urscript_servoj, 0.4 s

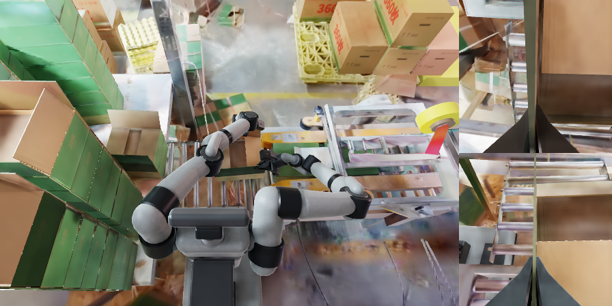R joints -41 75 -67 -101 31 -23 -53, 350 -163 163, -4 82 -58, 100 7 2, 2. L joints -69 -33 -87 -16 8 44 -64, 528 -74 164, 7 17 -98, -100 -6 -8, 2. Camera -151 -49 1250, 47 1 -88, 1 -100 0
servoj([-0.7197, 1.3046, -1.1681, -1.7558, 0.5472, -0.4031, -0.9227]) # right
rq_move(249) # right
servoj([-1.2084, -0.5745, -1.5145, -0.2726, 0.1453, 0.7736, -1.1181]) # left
rq_move(248) # left

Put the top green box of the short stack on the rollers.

servoj([-0.6598, 1.3089, -1.1654, -1.6885, 0.5103, -0.4688, -0.9077]) # right
rq_move(255) # right
servoj([-1.0680, -0.6455, -1.2826, -0.2373, -0.1905, 0.8065, -1.1182]) # left
rq_move(255) # left
